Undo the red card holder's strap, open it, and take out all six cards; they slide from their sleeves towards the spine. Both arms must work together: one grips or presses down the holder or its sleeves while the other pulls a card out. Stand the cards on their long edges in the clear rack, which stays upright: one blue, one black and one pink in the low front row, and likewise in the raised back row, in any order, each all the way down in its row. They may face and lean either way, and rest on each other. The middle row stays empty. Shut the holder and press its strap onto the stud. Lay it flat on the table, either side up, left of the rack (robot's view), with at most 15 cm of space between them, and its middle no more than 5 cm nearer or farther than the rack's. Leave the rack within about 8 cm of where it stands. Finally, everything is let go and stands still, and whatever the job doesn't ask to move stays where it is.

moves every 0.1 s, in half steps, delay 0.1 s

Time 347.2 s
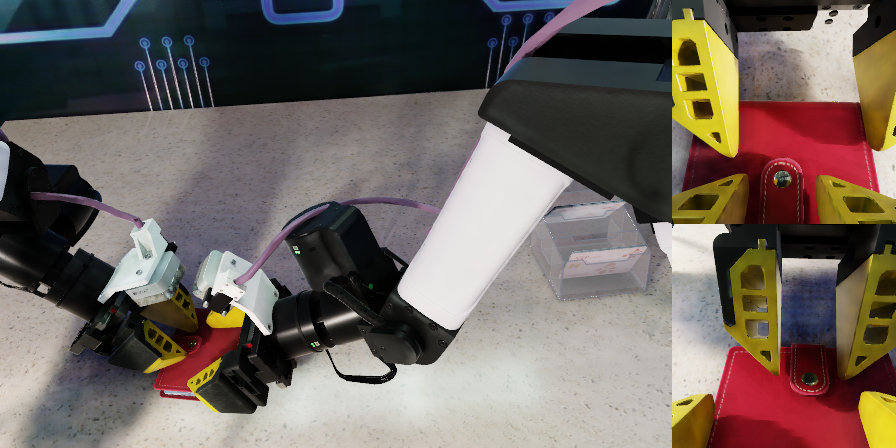C541 R462616336410543507508500600076 L457614339575566491488499401020

R512532497495506488500 L502476502499498490480
R512532497495506488500 L502476502499498490480
R512530497495506488500 L502476502499498490480
R512530497495506488500 L502476502499498490490
R512530497495506488500 L502476502499498490490
R512530497495506488500 L502476502499498490490
R512530497495506488500 L504476502499498490490
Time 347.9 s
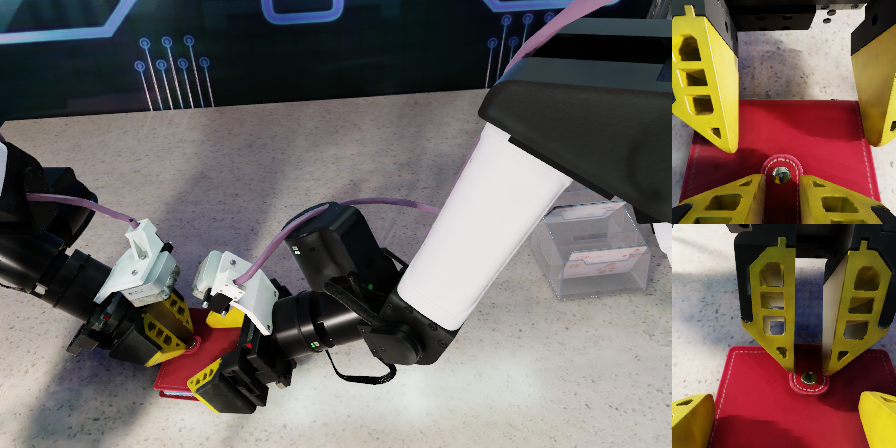C541 R461616336410543507508500600076 L457614339575565490488499401020

R514532497495506488500 L504478502498498492490
R514532497495506486500 L504480502498498492490
R514532497495506486500 L506484502498496492490
R514534497495506486500 L506486502498496494490
R516534497495506486500 L506488502498498494490
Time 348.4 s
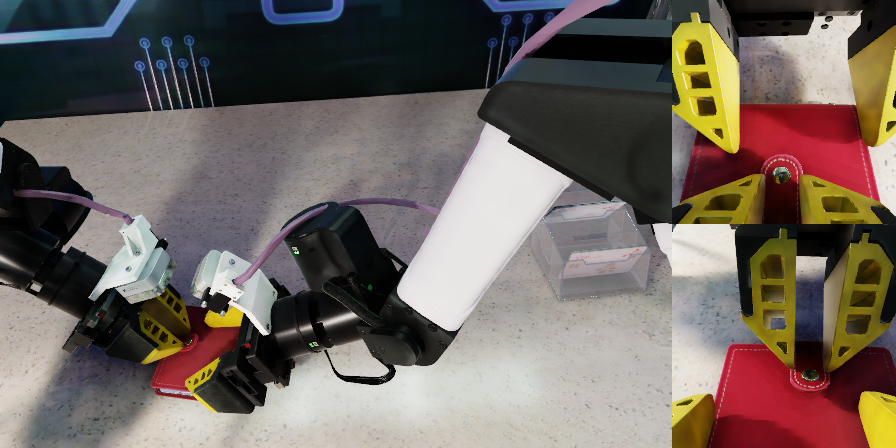C541 R461615336410543507508500600076 L457613339576564490488499401020

R516534497495506486500 L506488502
R516534497495506486500 L506488502
R516534497495506486500 L506490502
R516534499495506486500 L506492502
R514534499495506486500 L506492502
R514534497495506486500 L506492502
R516534497495506486500 L506492502
R516536497495506486500 L506492502
R516534497495506486500 L506492502
R516534497495506486500 L506494502
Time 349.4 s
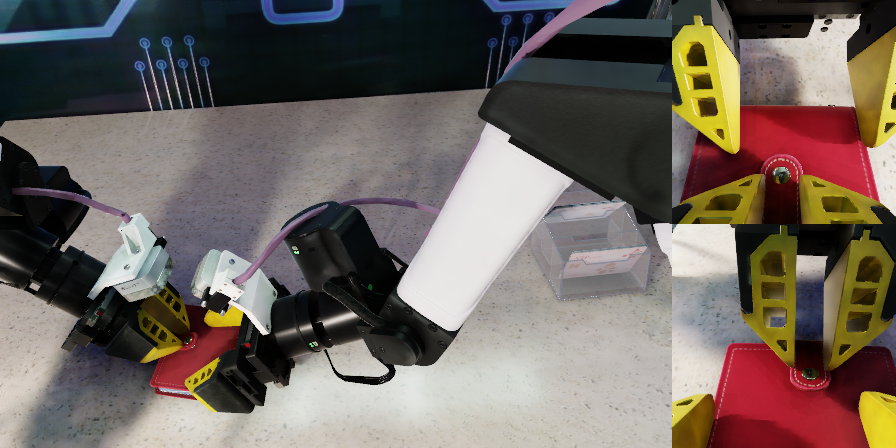C541 R461615336410542507508500600076 L457613339577564490488498401020

R516534497495506486500 L504494502
R514534499495506486500 L504494502
R514534499495506486500 L504494502
R516536497495506486500 L504494502
R516536497495506486500 L504496502
R516536497495506486500 L504496502
R514534499495506486500 L504496502
R514534499495506486500 L504496502
R516536497495506486500 L504496502
R516536497495506486500 L504496502
R516536497495506486500 L504498502
R514534499495506486500 L504500504502498498490
R514534499495506486500 L504502502502498498520
R516536497495506486500 L504506502502498498520
R516536497495506486500 L504506502504500498517
R512530499495506488500 L488530495509508513500
R512530499495506488500 L483544489511510521500
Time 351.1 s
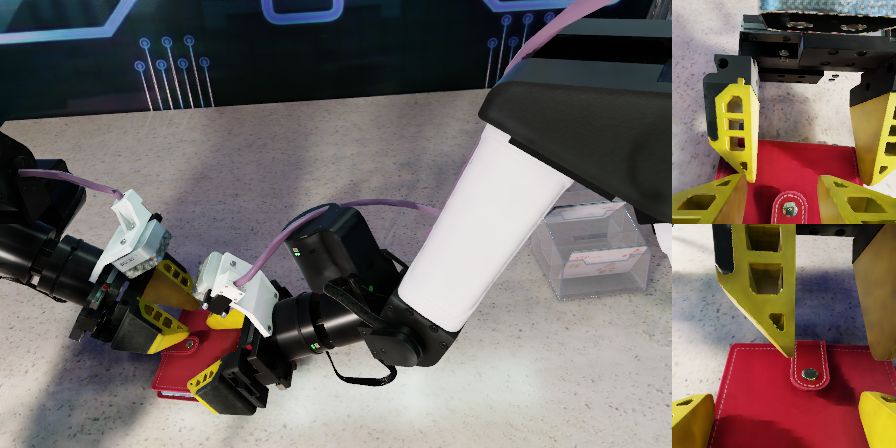C541 R462616335410543507508500600076 L461606341585552492495494400038

R512530499495504488500 L481546487510512525500
R512530499495506488500 L481542487512514527500
R512530499495506488500 L483538485514514529500
R512530499495506488500 L481540485514514529500
R512530499495506488500 L481544483512514529500
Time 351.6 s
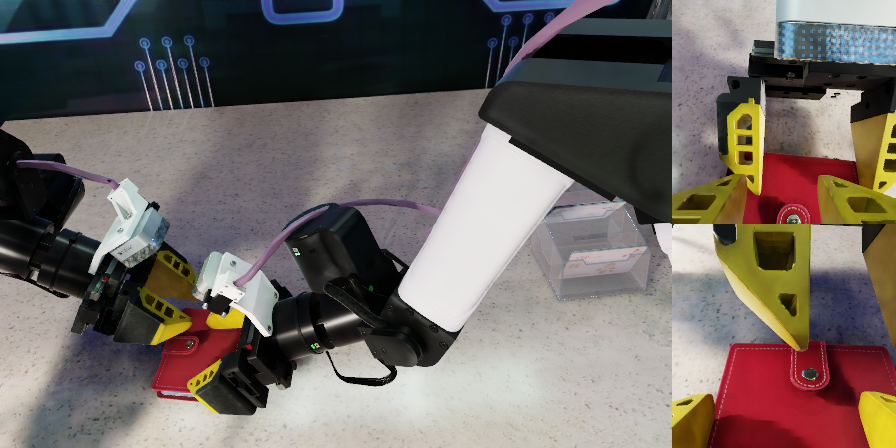C541 R462616335410543507508500600076 L462603342586550494496495400038

R512530499495506488500 L479552483510516531500
R512530499495506488500 L477556483510516531500
R512530499495506488500 L477558481510516531500
R512530499495504488500 L477562479510516531500
R512530499495506488500 L477562479510516531500
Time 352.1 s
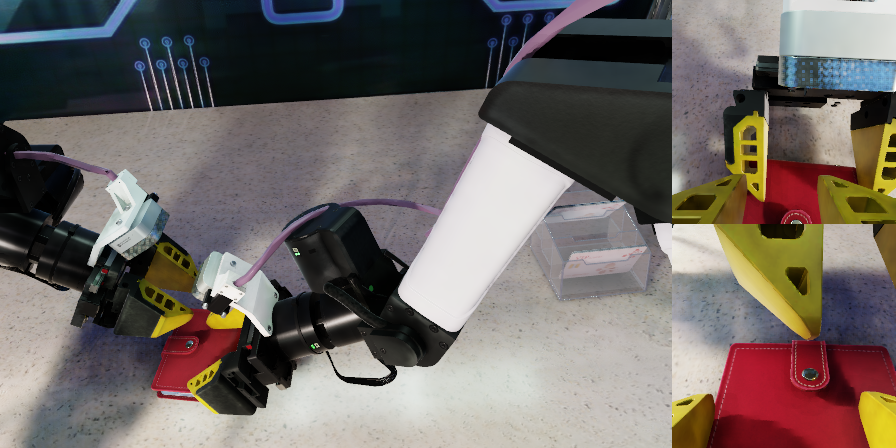C541 R462616335410543507508500600076 L462602342587550494496495400038

R512530499495506488500 L477562479510516531500
R512530499495506488500 L475562480510514531500
R512530499495506488500 L473560482510512531500
R512530499495506488500 L475558484506510528500
R512530499495506488500 L477548491506508526500
R512530499495506488500 L480538497505506522500
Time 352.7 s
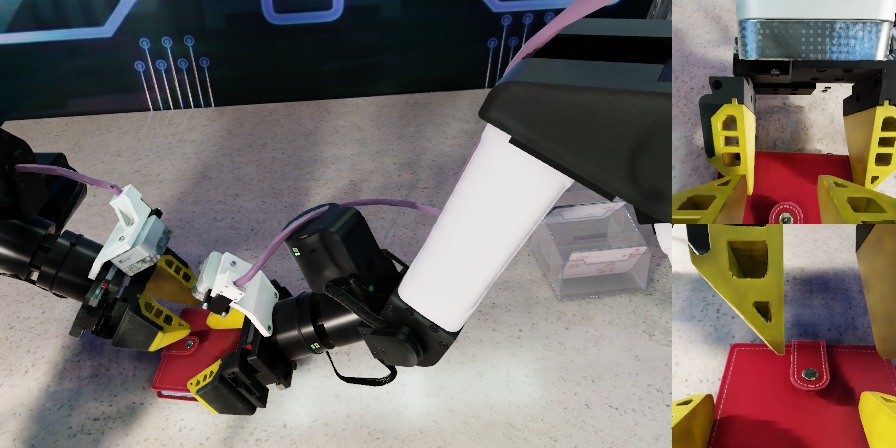C541 R462616335410543507508500600076 L461605340584554492491498400038

R512530499495506488500 L484532499503504518500
R512530499495506488500 L488524501501502514500
R512530499495506488500 L492516502502500508500
R512530499495506488500 L496506504
R512530499495506488500 L498502502
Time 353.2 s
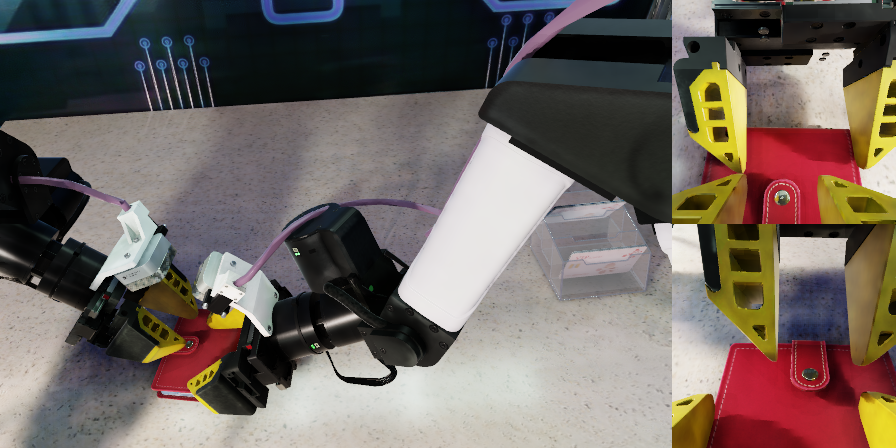C541 R462616335410543507508500600076 L459609339579561490489499401038

R512530499495506488500
R512530499495506488500
R512530499495506488500
R512530499495504488500
R512530499495506488500
R512530499495506488500
R512530499495506488500
R512530499495506488500
R512530499495506488500
R512530499495506488500
R512530499495506488500
R512530499495506488500
R512530499495506488500
R512530499495506488500
R512530499495506488500
R512530499495506488500
R512530499495506488500 L500500502500500500461
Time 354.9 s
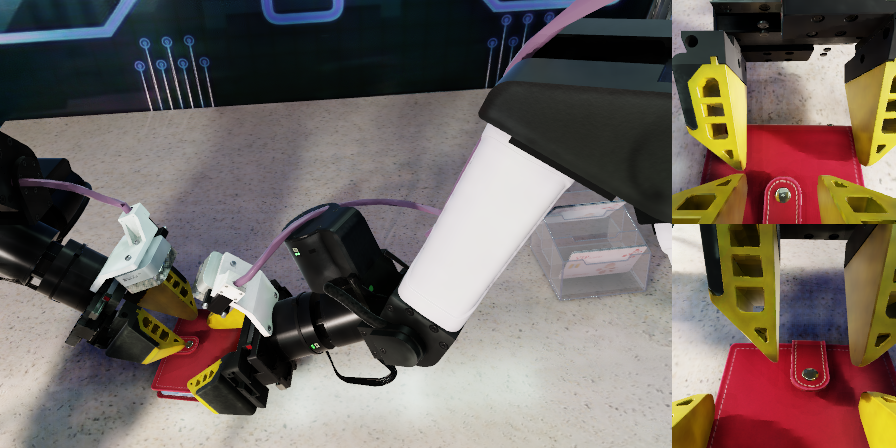C541 R462616335410543507508500600076 L459610339578561491489499401038

R512530499495506488500 L500504502500500502461
R512530499495506488500 L498510502500500504484
R512530499495506488500 L498514502502502506500
R512530499495506488500 L494520500500502508500
R512530499495506488500 L492528498499502510500
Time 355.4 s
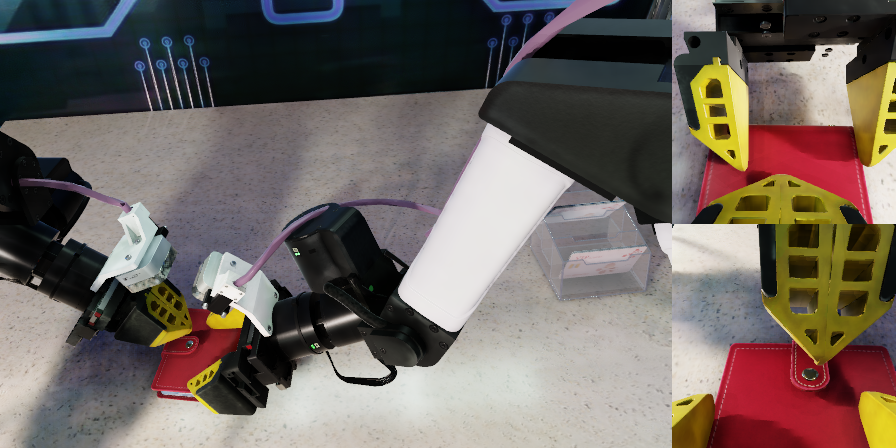C541 R462616335410543507508500600076 L459610340579561491489500401000

R512530499495506488500 L490536493497502514500
R512530499495506488500 L486542493497502516500
R512530499495506488500 L486538493497502516500
R512530499495506488500 L488534495497502516500
R514532499495504486500 L490526495497502512500
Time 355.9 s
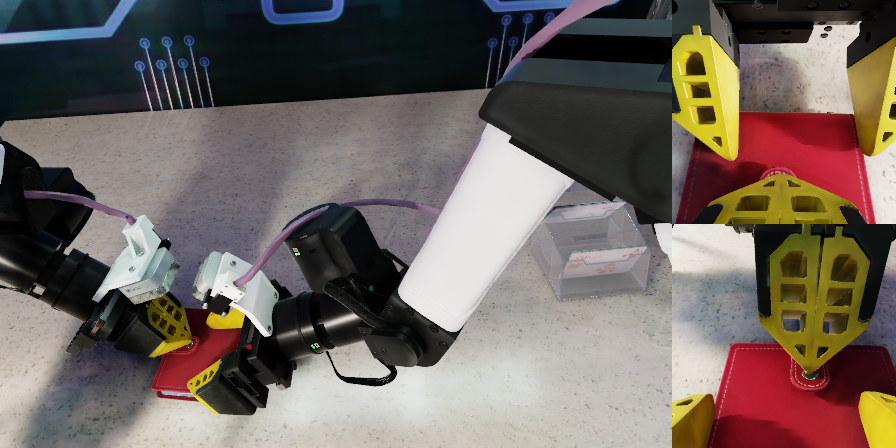C541 R462616335410543507508500600076 L458613339577563490489498401000

R514534497495504486500 L490526495497502512500
R520526495493504484500 L492522494497502512500
R527518492491504479500 L492518494497502510500
R543498489490504475500 L496506496498502508500
R557480483488504471500 L498492498498502508500
R587456483488504467507 L500484500500502506540
R609438489490504465507 L502474502502502504540
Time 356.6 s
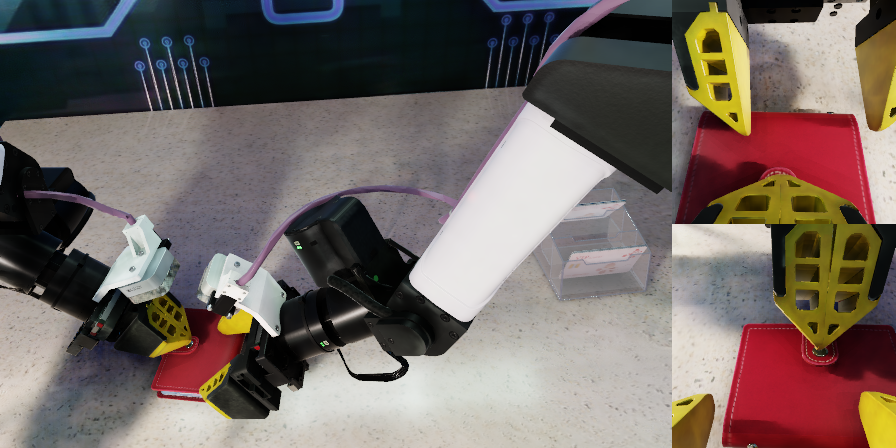C541 R469616331417555503507505600079 L458613338577563490489497401014

R626410504496506468513 L502476506504502506527
R617368523507506480510 L499476510506502506500
R601342550514514495509 L497480510505500508500
R596344566516524497500 L495486510505500512500
R593360592512540497500 L495488510505500518500
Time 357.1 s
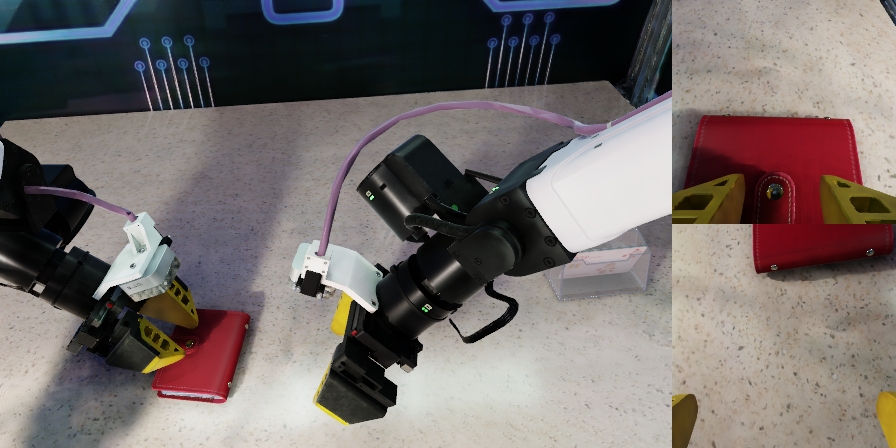C541 R500609329439579498521518596095 L459612338577564490490497401041

R589366612512550497500 L496492508507502522500
R593372622512558493500 L497492510507502520500
R598374626513564491500 L495490510507502518500
R602376627513566487500 L495488512507500512500
R608380627513568485500 L495488514509500511500
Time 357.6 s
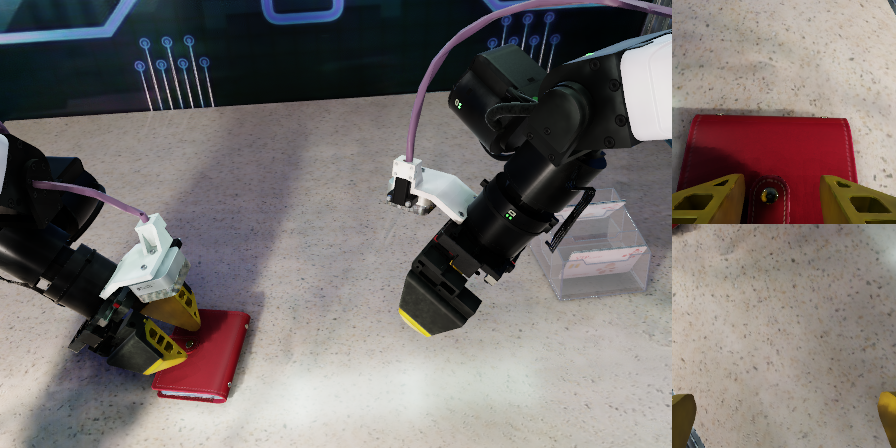C541 R522599341456590505555522581095 L459612338572568489489496401041

R614388627511568481500 L495486514509502509500
R620400626507568476500 L495488514509502509500
R625406624506568472500 L495488514507502508500
R627406622506568470500 L497488512508502506500
R629406622508564470500 L498490508504500504500
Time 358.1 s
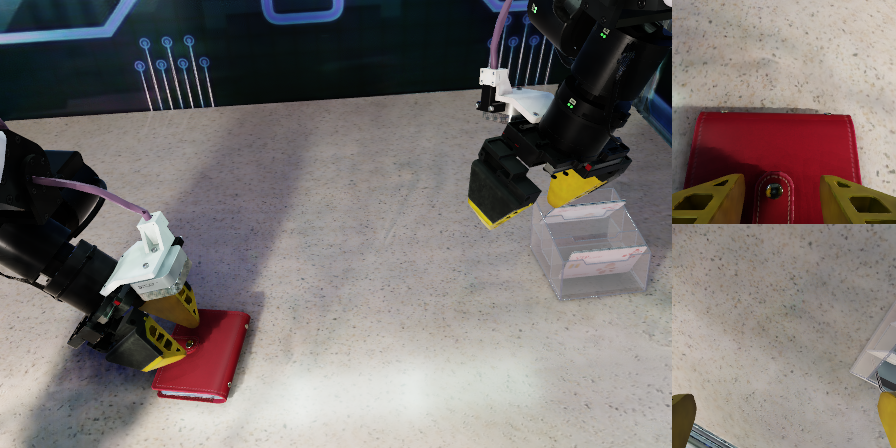C541 R549588360481598505589515542095 L459611339570571491489499401041

R631408620510562469500 L498496500
R615416615516552473500
R598422606521544477500
R563430588529528486500
R537436576535516492500
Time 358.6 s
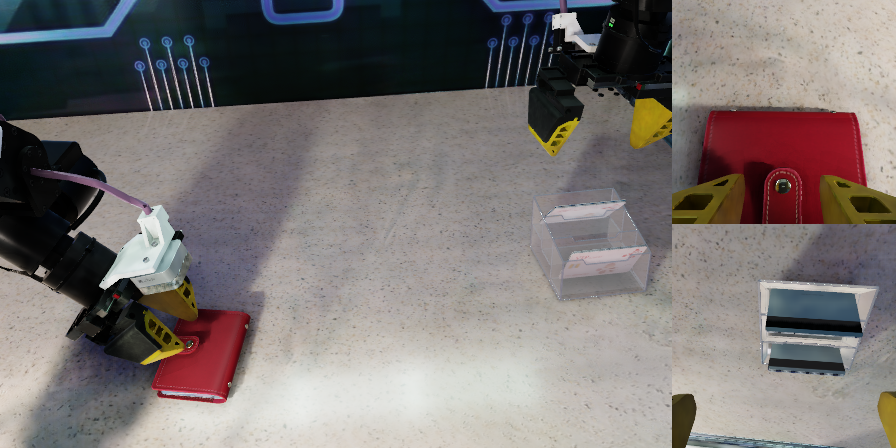C541 R568582375497600497599503512095 L459611339569572492489499401041

R520440561536508494500
R514442561538504496500
R514446561538504496500
R514446563540504496500
R514446565540504496500
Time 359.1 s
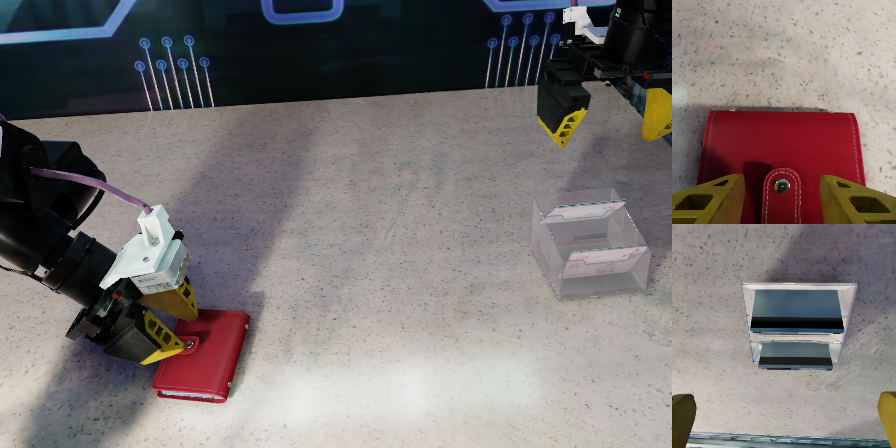C541 R569581374498600495599502511095 L458611339569572492489499401041

R514446565540504496500
R512452561538504496500
R509462551532502498500
R504472540528500500500
R500474534524500499500
